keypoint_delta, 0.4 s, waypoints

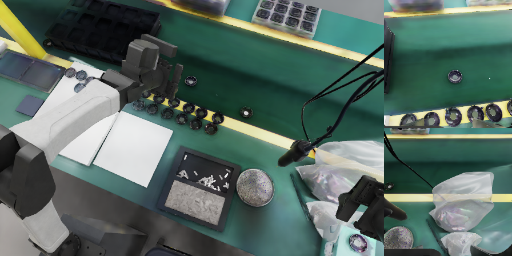R 348 535 61, 27 67 69, 93 0 -37, 73. L -85 639 431, 36 66 66, 88 0 -47, 73. Camera 762, 0 91 41, 100 0 0

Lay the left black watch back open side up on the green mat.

R500500500 L541551549503504491507502499
